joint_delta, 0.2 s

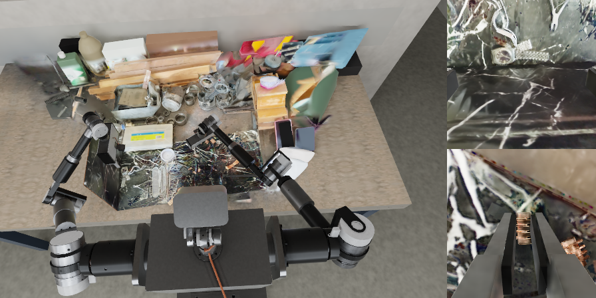R joints 159 -110 -134 -30 27 74 9, 642 65 20, 34 13 -93, 50 -86 7, 8. L joints -130 -58 124 -113 -56 124 37, 475 425 199, -2 1 -100, -100 -4 2, 82. Camera -119 -48 1272, 49 -1 -87, -6 -100 -2

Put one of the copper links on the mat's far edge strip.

R496498513502486499495511
